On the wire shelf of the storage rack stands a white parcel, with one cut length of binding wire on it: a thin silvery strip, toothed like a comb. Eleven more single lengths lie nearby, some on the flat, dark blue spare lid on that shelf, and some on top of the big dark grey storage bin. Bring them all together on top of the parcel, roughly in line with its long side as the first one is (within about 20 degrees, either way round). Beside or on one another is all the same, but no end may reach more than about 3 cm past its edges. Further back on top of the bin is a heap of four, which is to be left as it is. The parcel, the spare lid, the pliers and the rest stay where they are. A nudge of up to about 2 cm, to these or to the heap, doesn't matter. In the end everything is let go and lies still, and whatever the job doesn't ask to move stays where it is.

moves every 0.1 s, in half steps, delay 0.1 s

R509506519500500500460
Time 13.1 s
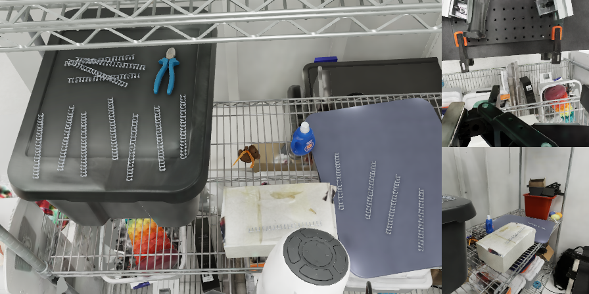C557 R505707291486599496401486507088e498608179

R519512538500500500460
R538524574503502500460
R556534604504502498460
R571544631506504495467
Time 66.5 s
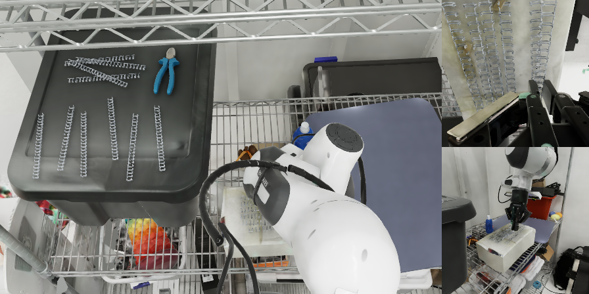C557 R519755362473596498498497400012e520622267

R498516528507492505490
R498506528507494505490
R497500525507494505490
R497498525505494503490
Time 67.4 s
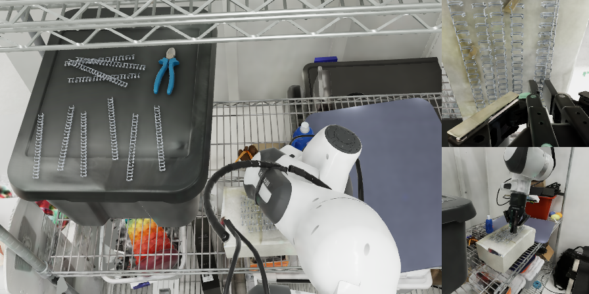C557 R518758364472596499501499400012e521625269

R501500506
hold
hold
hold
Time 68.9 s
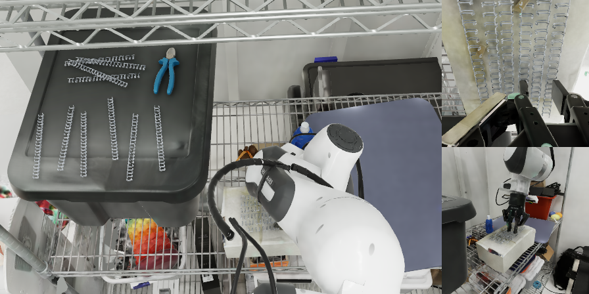C557 R518758365471596499502500400032e522626270

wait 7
R498474499
R498452499
R497408498499508502500
R493372493496516502500
R490338490496532502500
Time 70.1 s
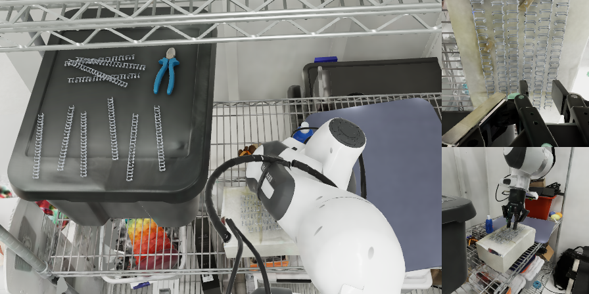C557 R519751367471596502501502400032e521623267

R486318488494546501500
R478310487494558501500
R471314482493564503500
R441332493493568503500
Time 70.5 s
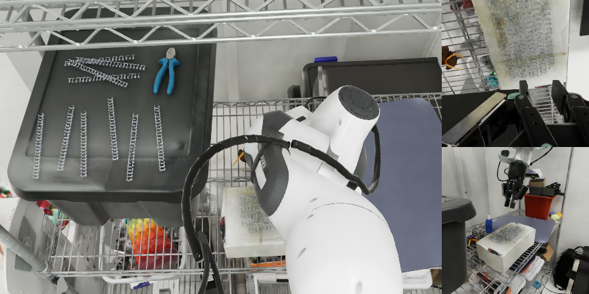C557 R519724370472595509479503402032e515613257

R415350506492570501500
R377392525492572501500
R352426540493572503500
R340464553493572503500
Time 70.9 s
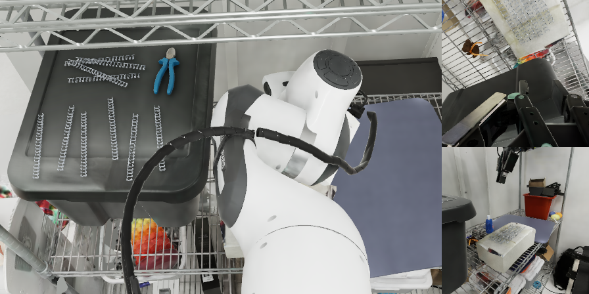C557 R506701373475595518448502415032e506607247

R344490568496572499500
R347506578497574498500
R348512586497574498500
R358520590497574500500
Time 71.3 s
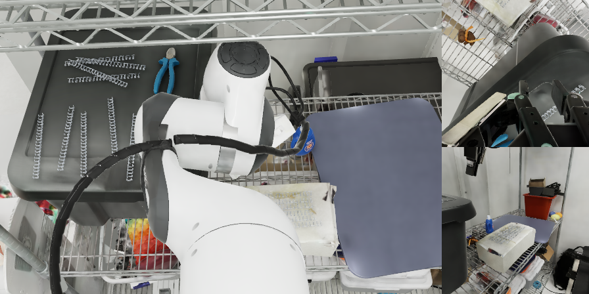C557 R480696380482595524421500438032e499607248

R368526593497574500500
R395542585498566499500
R418556581498560499500
R447566568501546498500
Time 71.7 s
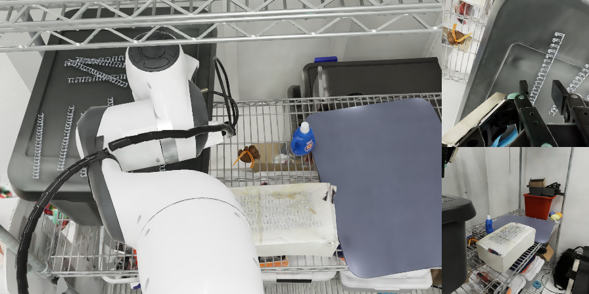C557 R459698388490596527406499467032e494611257

R470572560501536498500
R489566546502524497500
R498558538501516496500
R501544530501510496500
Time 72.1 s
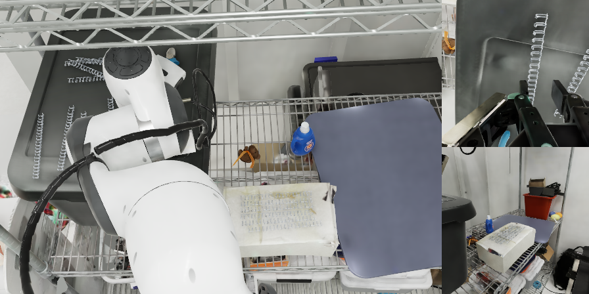C557 R454707394493596528402498482032e491616264

R500532527502506497500
R499522522502506497500
R499516519502506497500
R500514517501504496500
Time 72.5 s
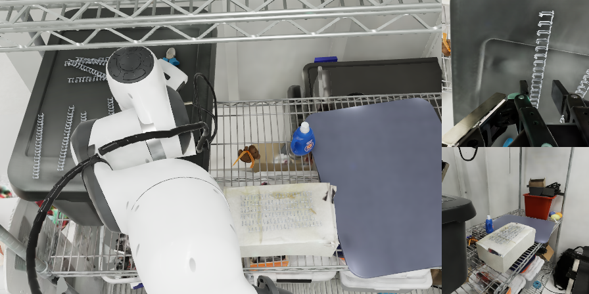C557 R454711395493596528401498484032e491618266

R498512516501504496500
R498514516501504496500
R498514516501504496500
R498514513
R499510509
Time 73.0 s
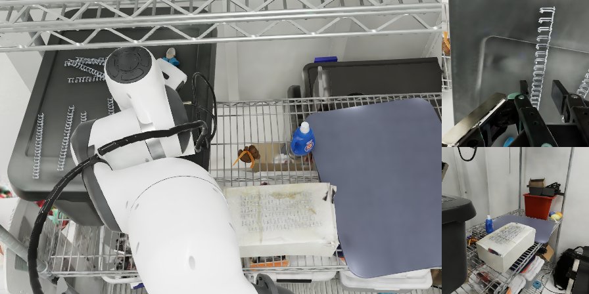C557 R454711396495596529401499484032e491618267

R501506506
hold
R503496500
R502496497
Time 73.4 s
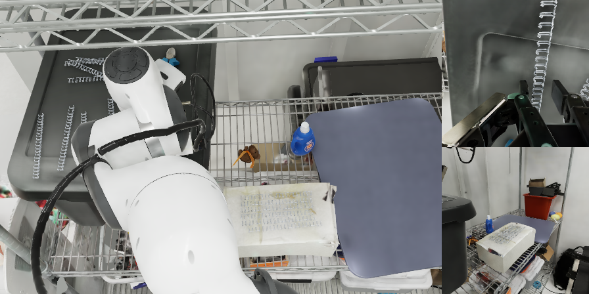C557 R454713398496596529401500485032e490620269

R501498496
R502498494
R502500494
R502500494
R502500494
R502500494
R502500494500500500468
R502502494500500500468
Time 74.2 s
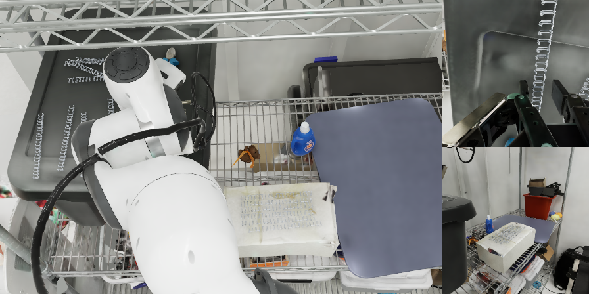C557 R454713398496596529401500486031e490620269

R502502494500500500471
R502502494500500500481
R502500494500500500488
R502500494500500500488
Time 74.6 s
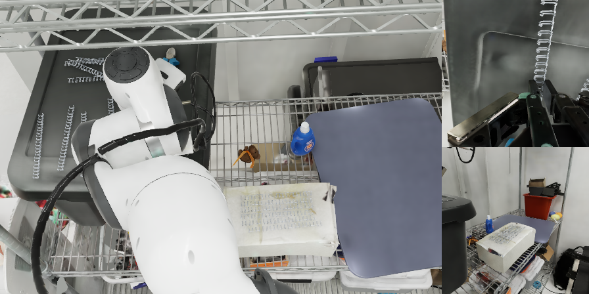C557 R454713398496596529401500486012e490620269

R502478494500500500488
R503456495
R533428489500492500490
R560408481500482500490
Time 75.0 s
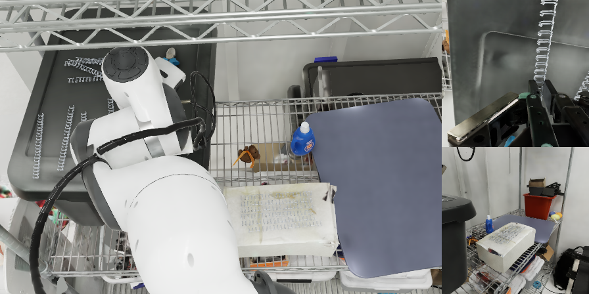C557 R454710397496596529401500485012e491619267

R605420469499464502490
R636444457498450503490
R656472449497438505490
R660490444497428505490
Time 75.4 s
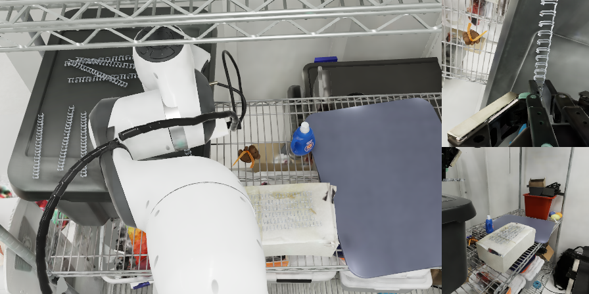C557 R471699394493596528405502470012e496613261

R654498445499424504490
R647500448501420506490
R638518451503420507490
R632534456503418507490
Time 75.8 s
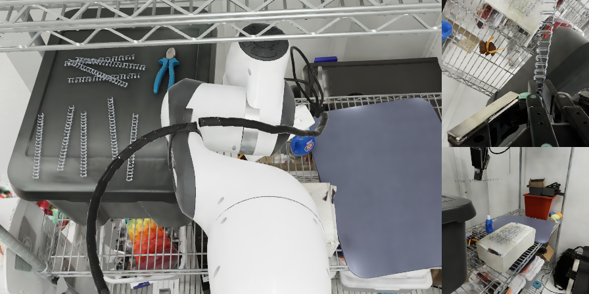C557 R498700386485597521421501438012e504610255

R604574468503418507490
R579608482504418508490
R535644503505420511490
R506666516504420512490
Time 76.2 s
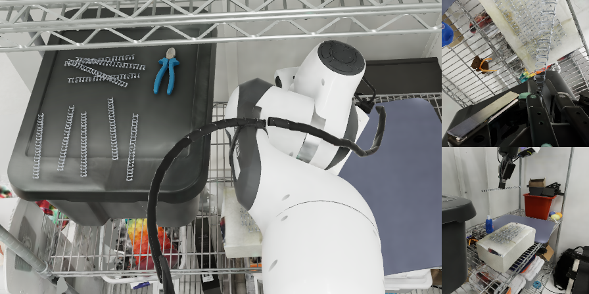C557 R518711377479597511452500412012e511612257

R489664526504420512490
R488652538507420510490
R495628545510430507490
R501610547510438507490
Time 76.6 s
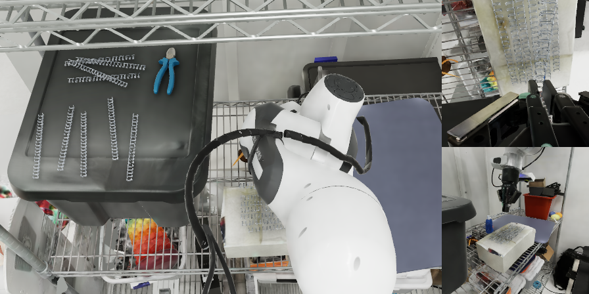C557 R517736373473596498489495401012e518621267

R505588548511454505490
R505574545511466505490
R504558542509478504490
R504546542509486504490
